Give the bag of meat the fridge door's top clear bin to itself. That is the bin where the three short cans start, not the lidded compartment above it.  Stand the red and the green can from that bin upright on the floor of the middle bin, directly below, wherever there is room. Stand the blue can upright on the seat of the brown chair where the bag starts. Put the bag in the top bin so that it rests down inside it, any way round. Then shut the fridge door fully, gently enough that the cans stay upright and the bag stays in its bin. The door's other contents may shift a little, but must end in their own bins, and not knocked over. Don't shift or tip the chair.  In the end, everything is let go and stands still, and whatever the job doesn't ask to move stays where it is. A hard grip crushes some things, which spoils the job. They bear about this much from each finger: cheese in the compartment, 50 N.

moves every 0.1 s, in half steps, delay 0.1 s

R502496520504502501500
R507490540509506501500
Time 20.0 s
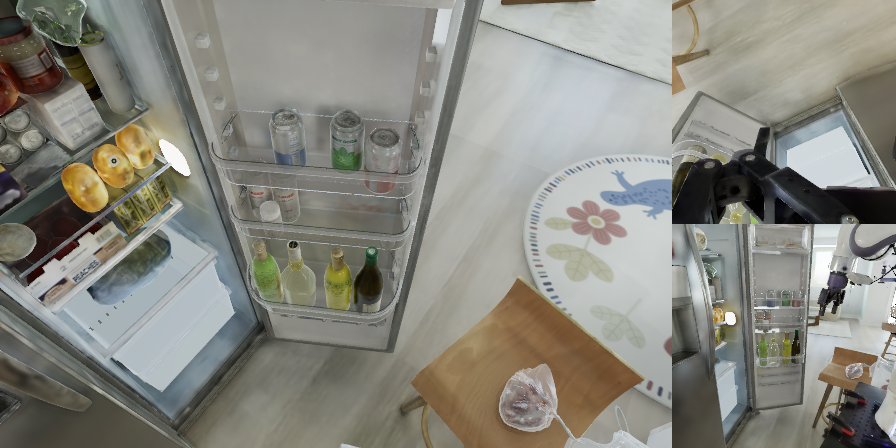C552 R494649252489598515410497456088e565588140

R516480587520512502500
R525472629527516504500
R535464665533520504500
R539458689537524503500
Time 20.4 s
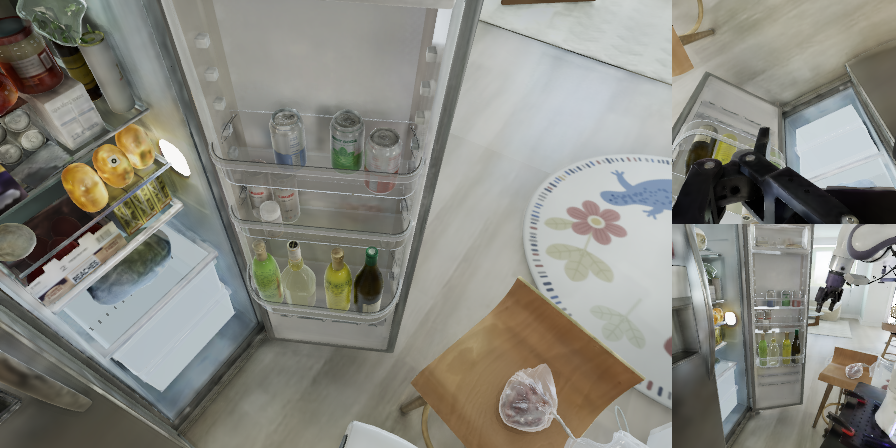C552 R496646266487595528408499462088e561585142

R539454702539526502500
R539454708539526502500
R538454711539526502500
R536454713539526504500
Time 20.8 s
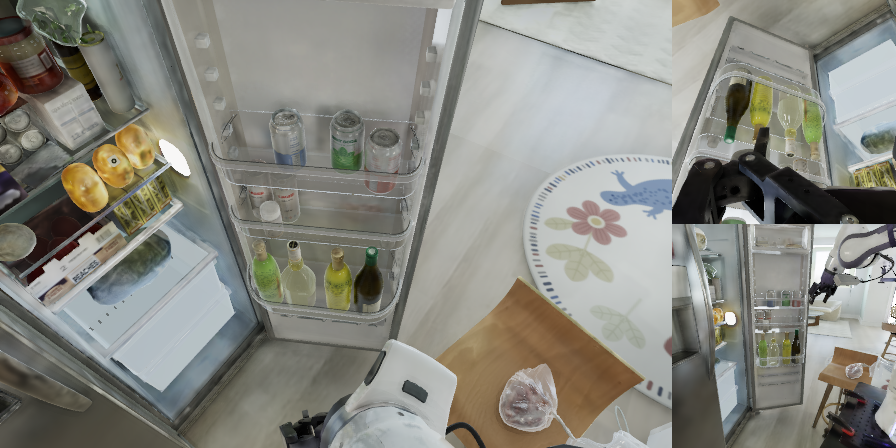C552 R502639293489587549403502474088e552578152

R536454713539526504500
R535454716539526504500
R535452716541526503500
R531452717541526503500
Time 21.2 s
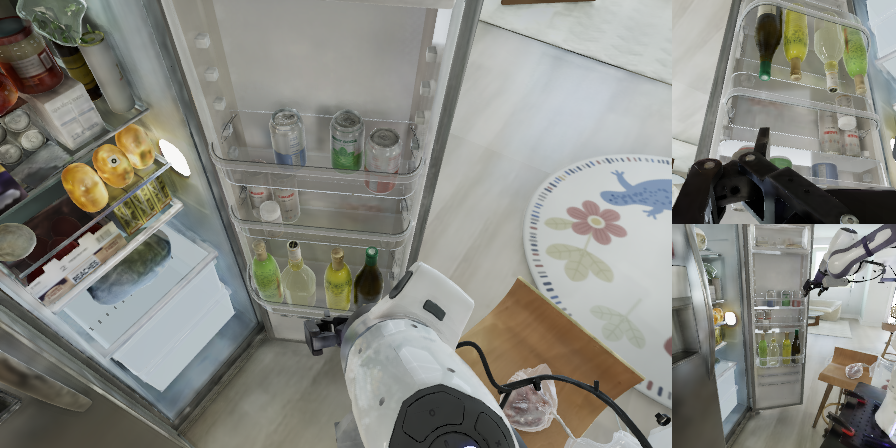C552 R508633322494574567401503488088e542571168

R527454712539524504500
R524456709539524504500
R521458687535520505500
R518460669532518506500
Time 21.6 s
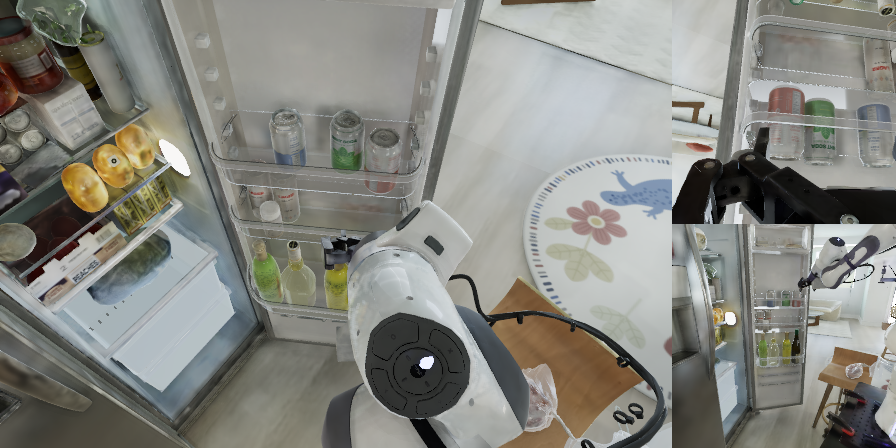C552 R513628349503560580400504501088e535569188

R512464633523512507500
R507466605519508506500
R499472568514504504500
R495476542509502503500
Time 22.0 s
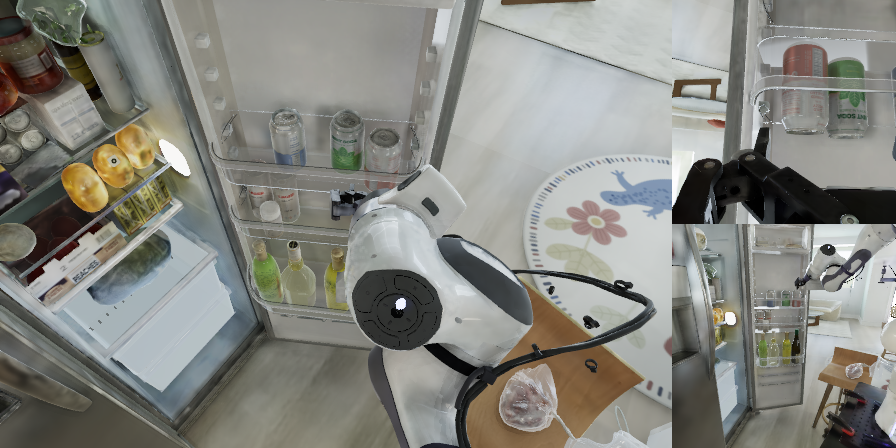C552 R515625364507552585400501507088e535571202

R495480525507500502500
R497482516
R500484513
R499486511
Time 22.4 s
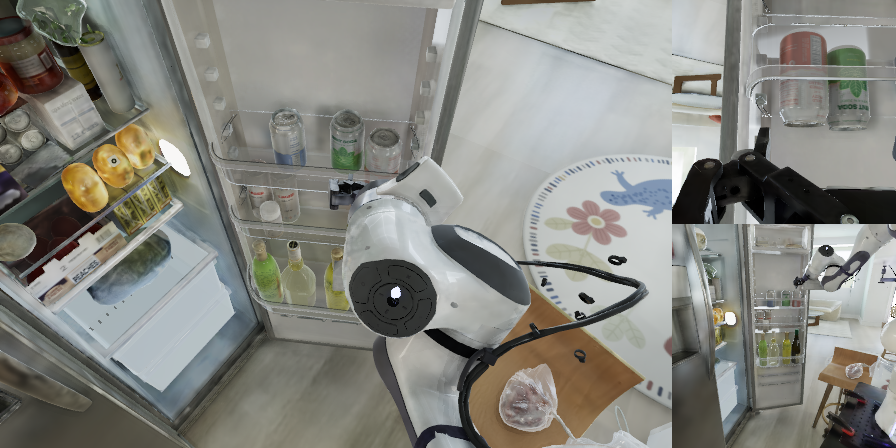C552 R515624366507551586400500508088e536572205

R501490510
R500494506
R499498504
hold
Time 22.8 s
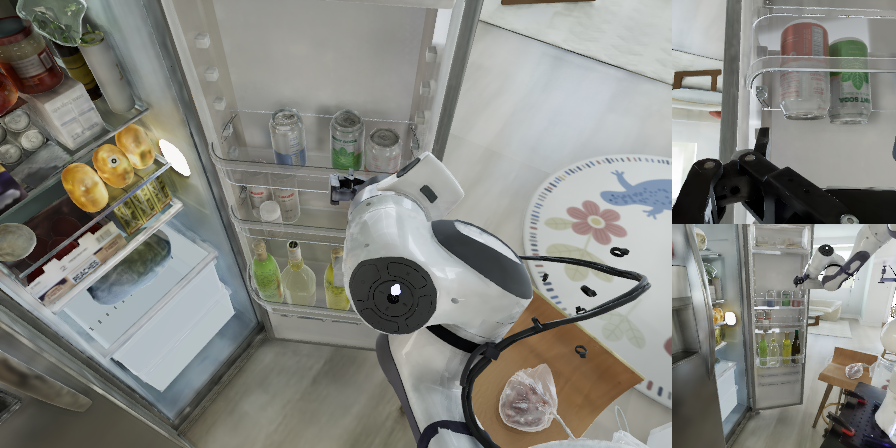C552 R515623367507550586400500508088e536572206

hold
hold
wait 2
R504510518499502498491
R506520538499502498491
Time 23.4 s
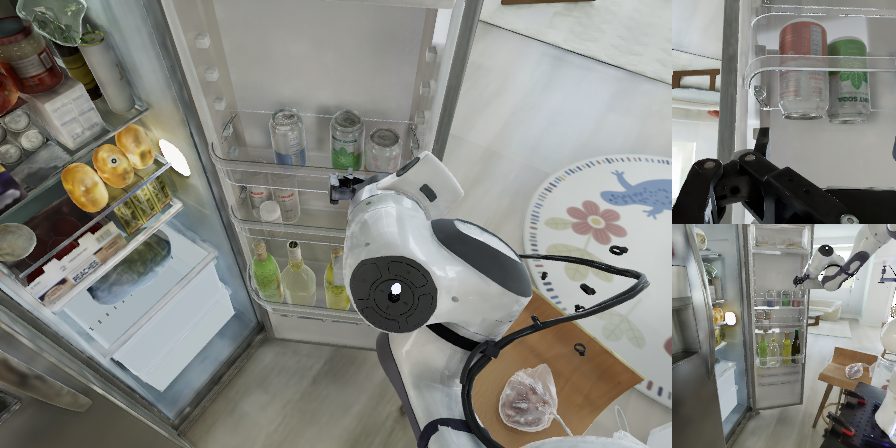C552 R515623367506550587400500507086e536572208

R514540582500506500493
R522558619498508501500
R523568635497508499500
R523568640499508498500
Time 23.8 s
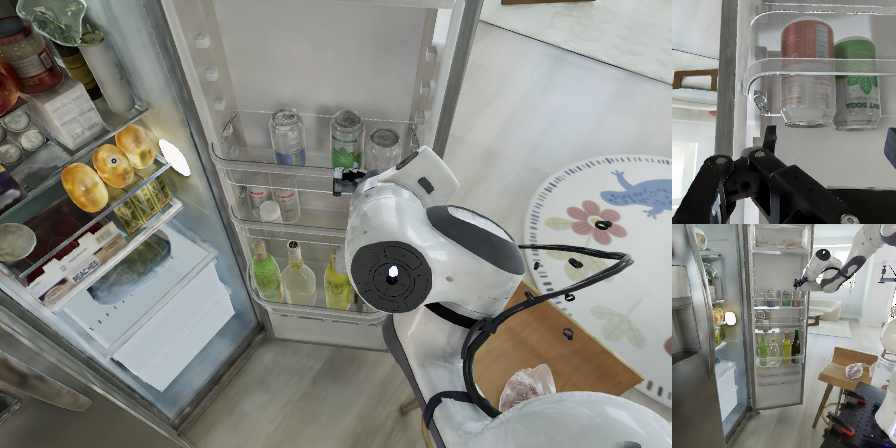C552 R517629378507550586400499509079e538576217

R517562629499506498500
R511552616
R504538596
R502528577503502495500
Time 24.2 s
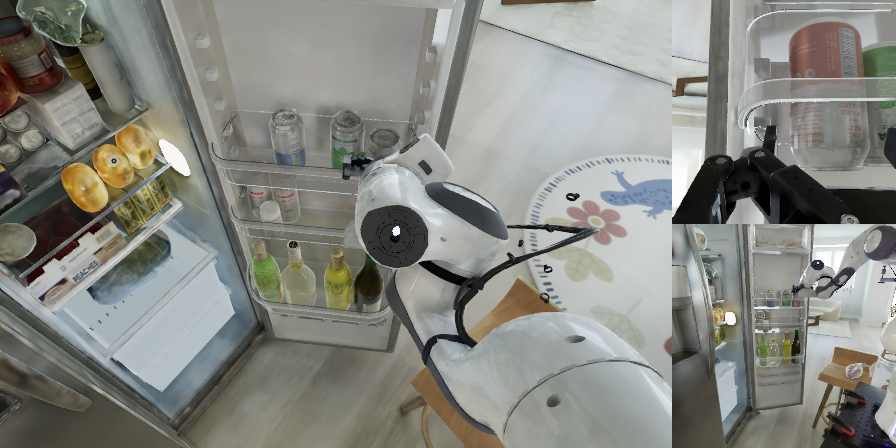C552 R520639393508551586401497510079e540585232

R500514552502502493500
R500504532501502491500
R499496517499502492500
R499492509499502492500
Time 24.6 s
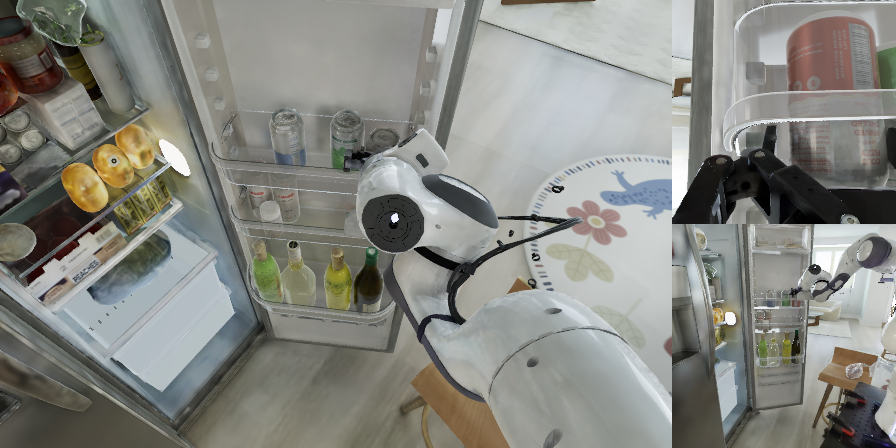C552 R520641399507550586401497510079e541590238

R499494504499502492500
R501498504498502492500
R501500502498502492500
hold
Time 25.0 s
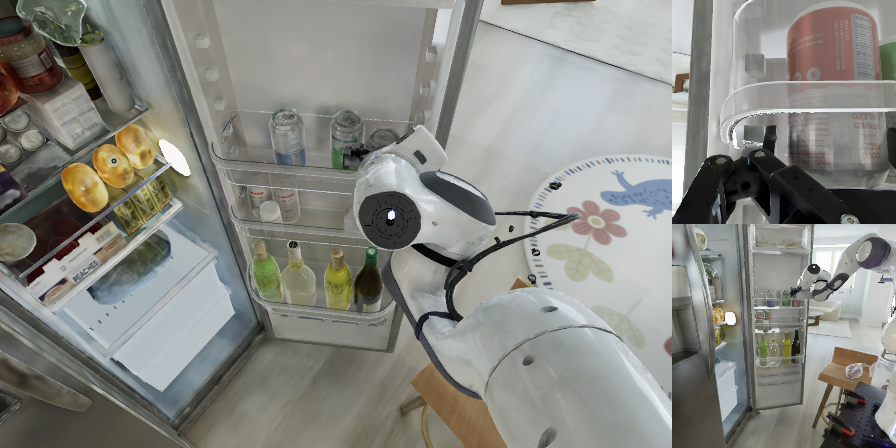C552 R519640400509550586401500510079e540590238

hold
hold
hold
hold
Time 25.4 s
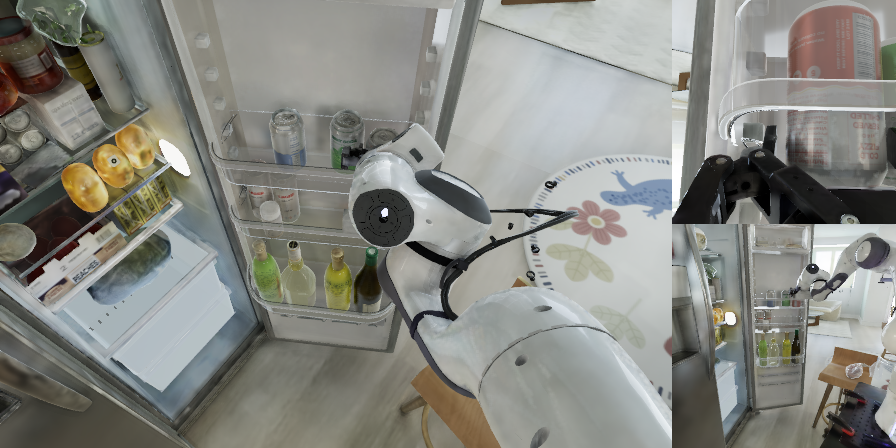C552 R520640400510550586401501511079e539590239

hold
hold
hold
R497502499501500502460
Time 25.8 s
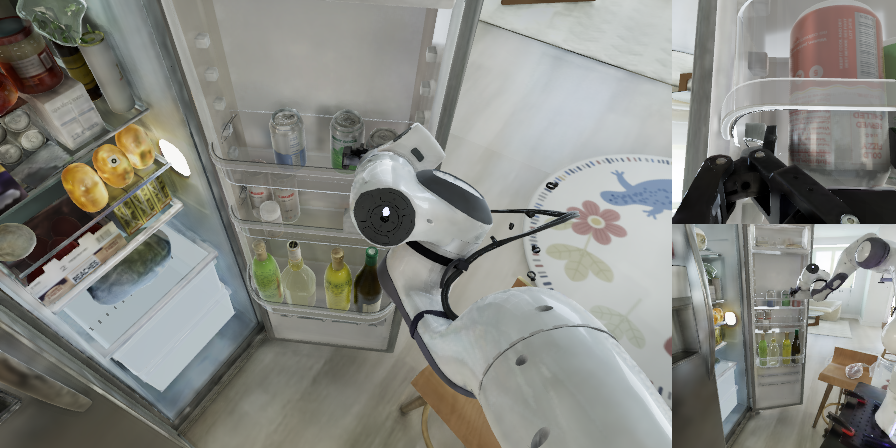C552 R520640400510550586401501511079e539590239

R497502499501500502460
R497502499501500502460
R499502498501500502460
R499502498501500502460
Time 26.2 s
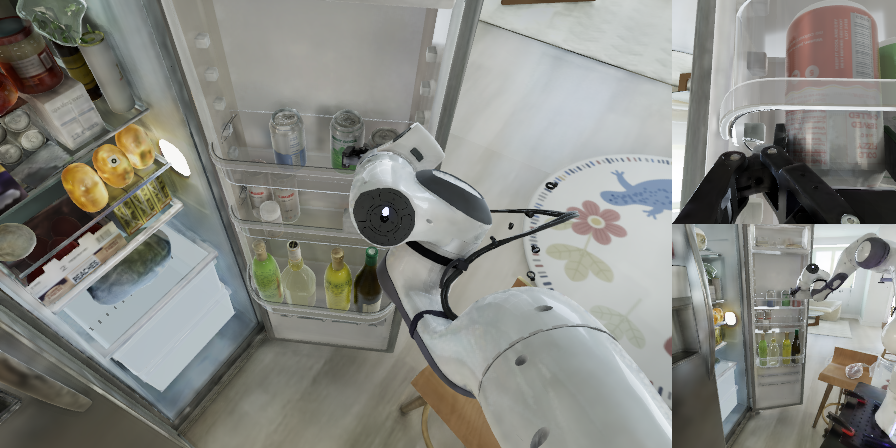C552 R520640400510550586401501511067e539590239

R499502498501500502460
hold
hold
hold
hold
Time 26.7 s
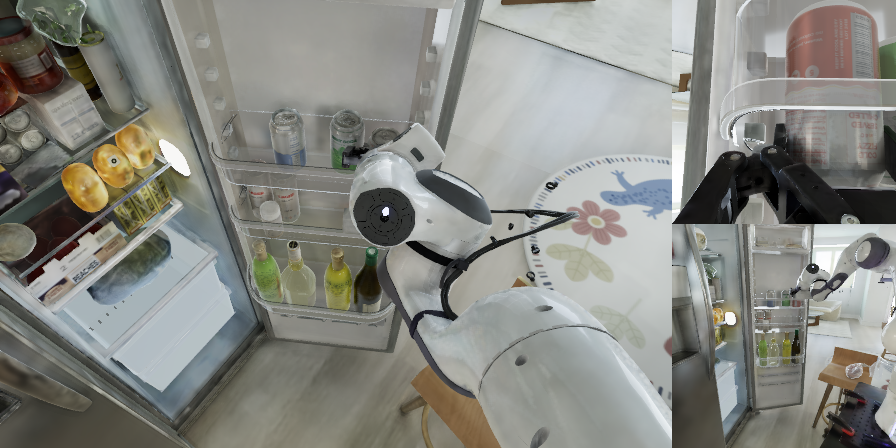C552 R520640400510550586401500512067e539590239

R499482498
R497462499
R497416499
R497370499
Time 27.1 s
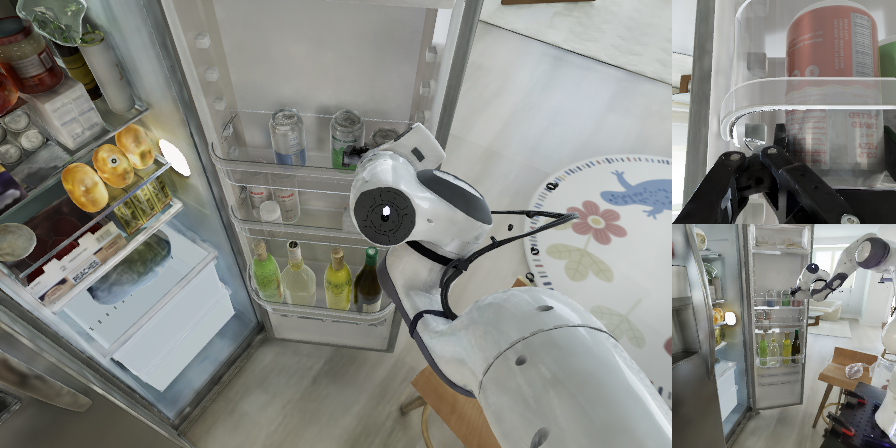C552 R519640400509551586401499512067e540590238

R501332496501500496490
R503314489502502493490
R500336466507504489490
R495364447511506490490
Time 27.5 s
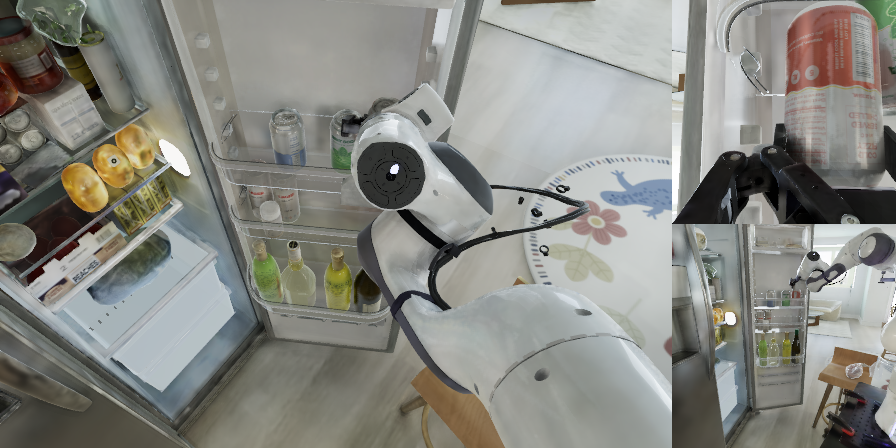C552 R519619400510549587401498512067e539587234

R490410419520508489490
R488442392525512487490
R486464368532514487490
R485470351535514491490
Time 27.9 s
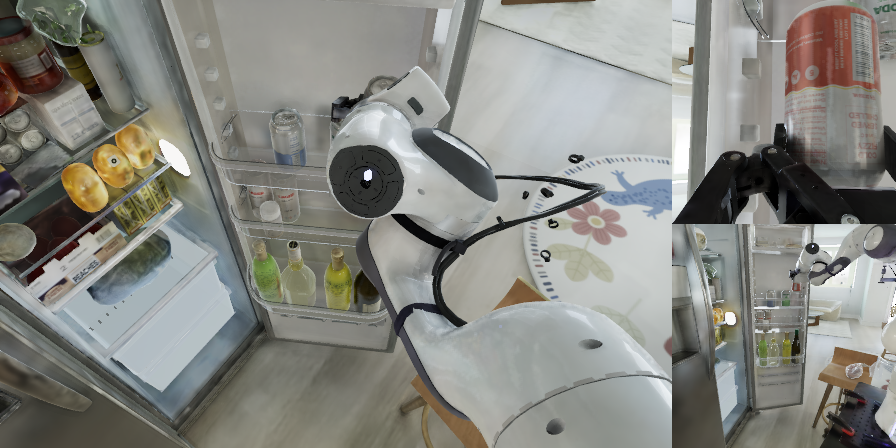C552 R515610392516538591401502517067e537580225

R484474329541516491490
R484476311547520489490
R486494317551520488490
R483514327553518487490
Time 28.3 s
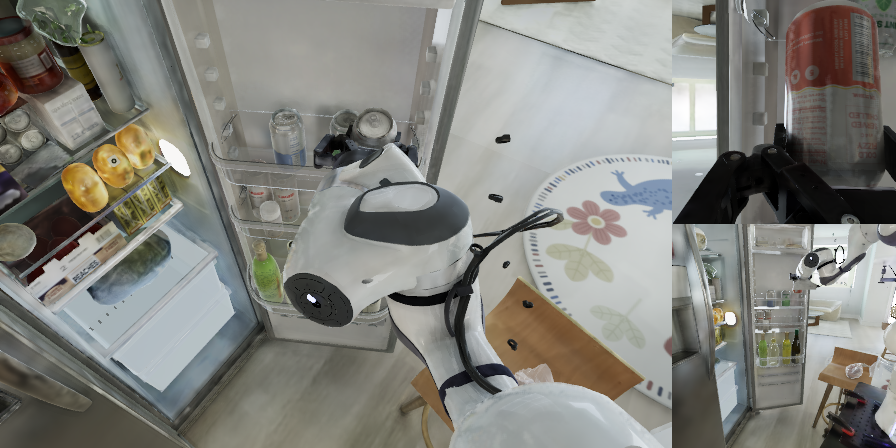C552 R511612372524519595403501524067e533573210

R483554358552514485490
R485586389549510484490
R486616427547506483490
R487634454545502483490
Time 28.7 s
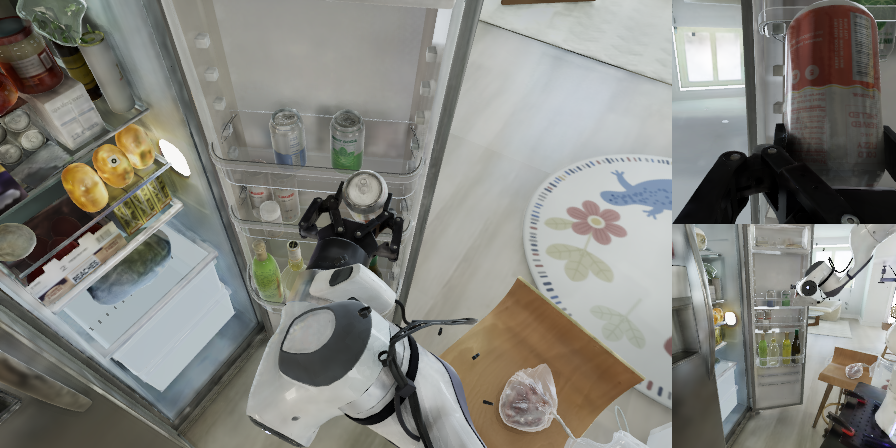C552 R509627355531496595405500531067e530571203

R484634482543500484490
R480632502541498484490
R480606536537498486490
R483584563534498487490
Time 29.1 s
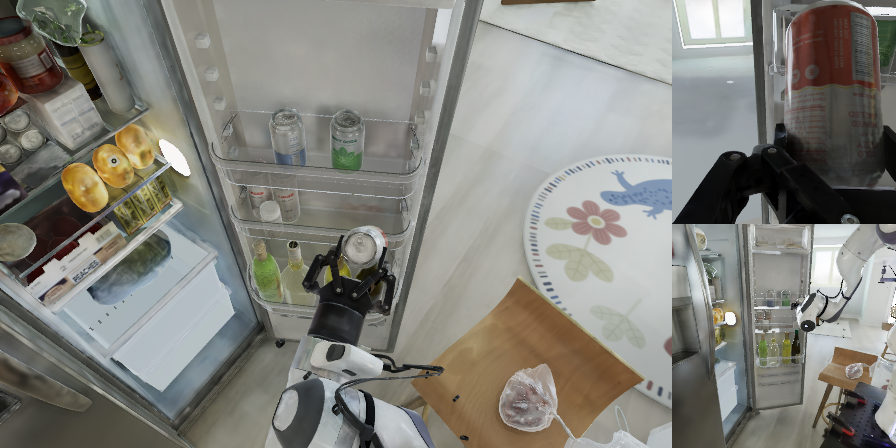C552 R509651352530478593405501531067e527578218

R489546590529498491490
R496516611527500491490
R498492602523502493490
R498478585519502494490
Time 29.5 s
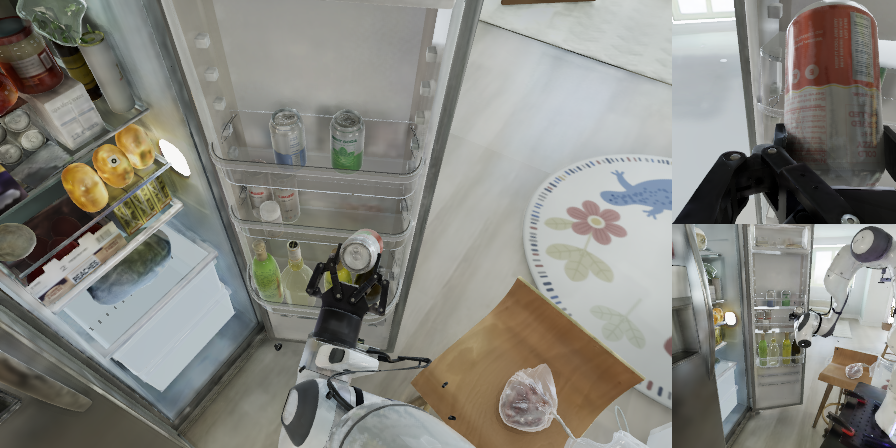C552 R509662364528469591404501530067e524588235

R493472555515502495490e506534538
R491468530513502496490e507518521
R492466515511502494490
R494464508509502495490
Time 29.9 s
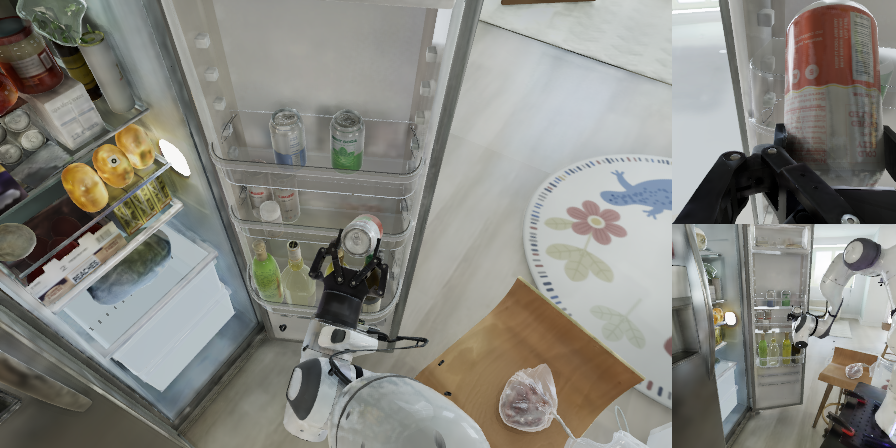C552 R509663369528466590404500529067e524593240

R494464506509502495490
R496464506509504495490
R497470505507504496490
R497482505
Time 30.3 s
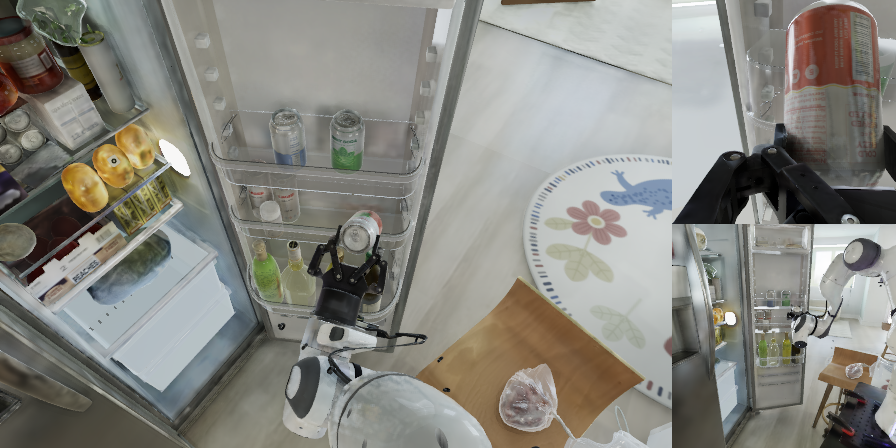C552 R509660370528463589405500530067e524593241

R499492503
hold
hold
R500504500
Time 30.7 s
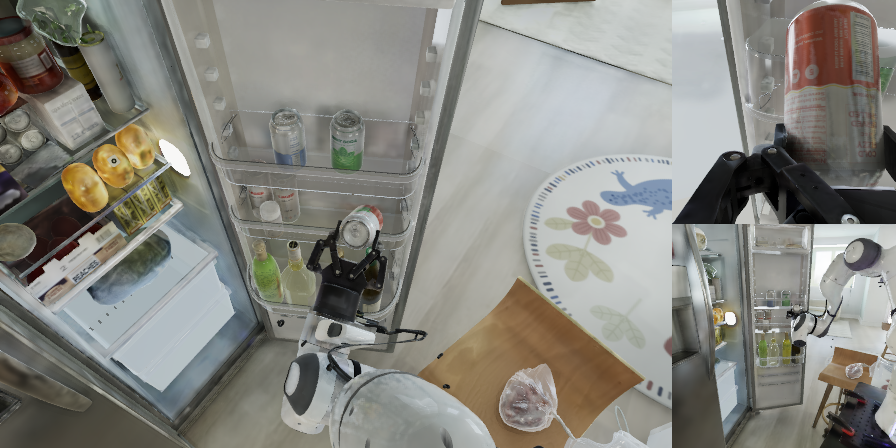C552 R509658370528462588405501531067e525593241

hold
hold
hold
hold
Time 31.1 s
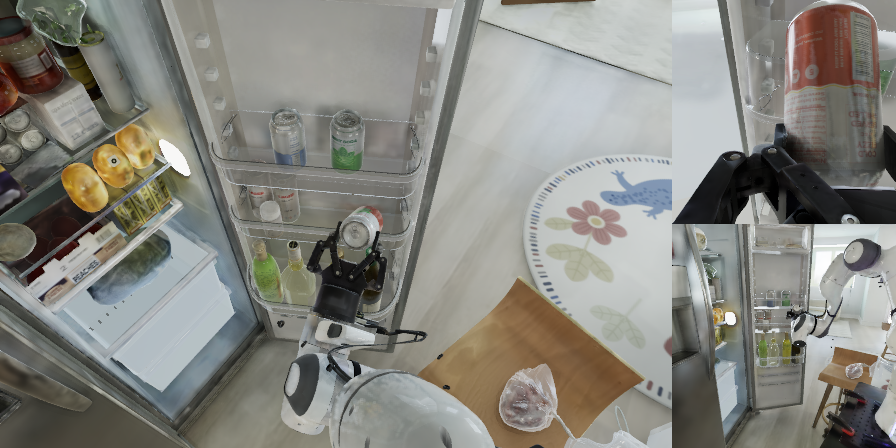C552 R509659370528462588405501531067e525594241

R501508516
R502520533502498499490
R505534553
R510546568504500499490
R512552574
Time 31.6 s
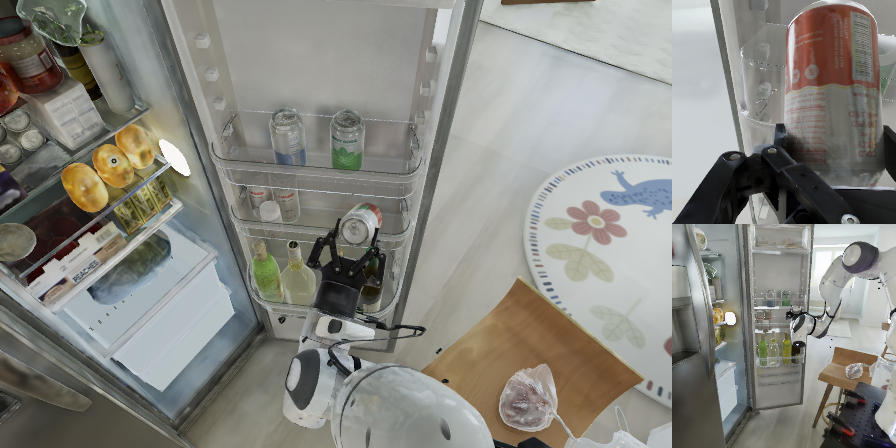C552 R509661375528461588405501530067e525597245

R510552575
R507550571498500501490
R504546570
R503544568492498502490
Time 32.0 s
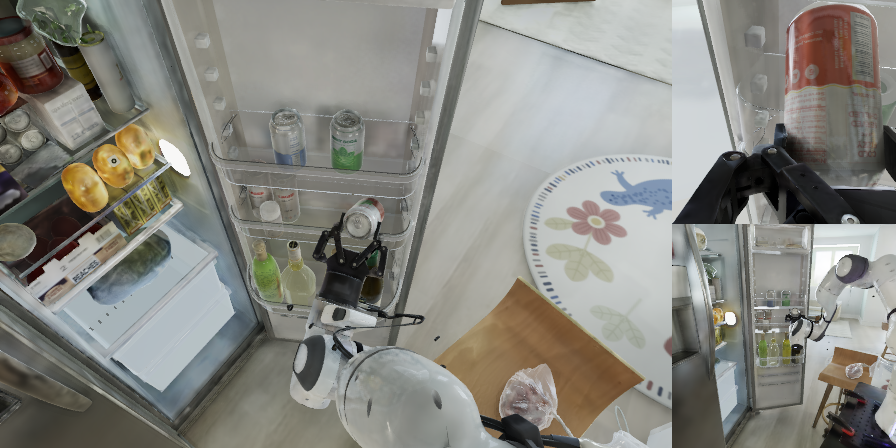C552 R511668384529460587405500531067e525606251

R503542568492498501490
R505540566484498503490
R504538562477498506490
R502530552467498509490e499492496
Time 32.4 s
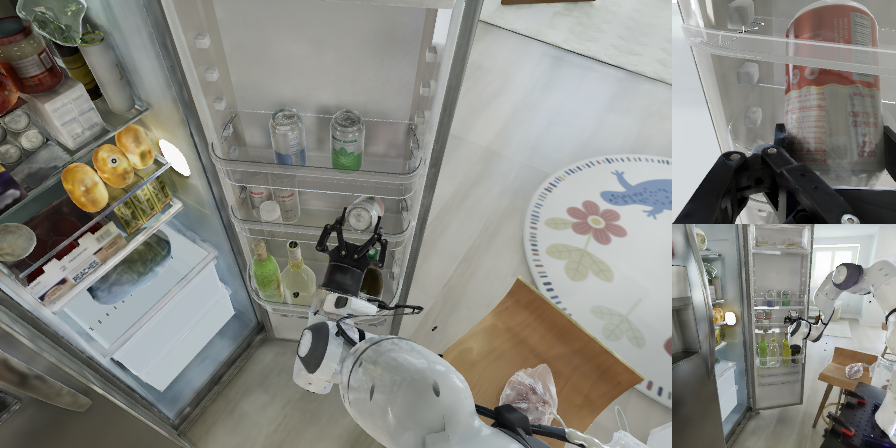C552 R512674392529464589405501531067e525611254

R501520542460498513490e503474484
R504514530454500515490
R505506522452502516490
R505502515449502519490
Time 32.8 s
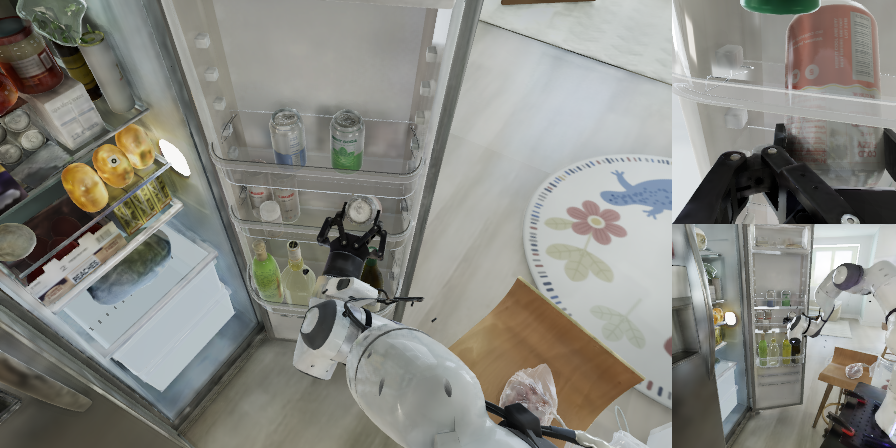C552 R512678398529483594405502530067e527610254

R504502511446502520490
R502508508442500521490
R501510508440500522490
R498514507440500524490
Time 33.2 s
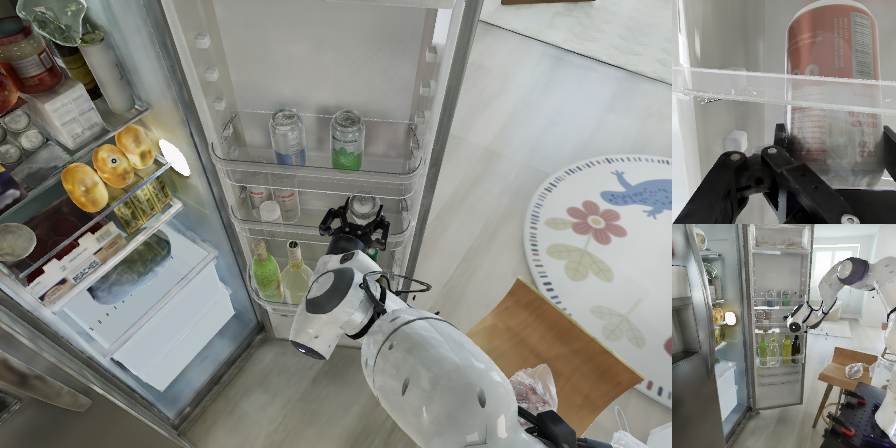C552 R514679401532510594405503531067e530606252

R493514511440498524490
R487520511447498524490
R483522512452496522490
R477528512464496518490
